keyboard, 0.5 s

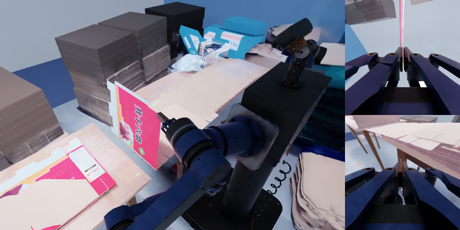R 324 851 924, -87 50 -1, -1 -1 100, 0. L -49 541 628, -66 -23 71, -70 -14 -70, 2. Camera 887, 0 65 76, 100 0 0

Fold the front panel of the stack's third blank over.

L> d3 f5 w2 k2 j2 x2
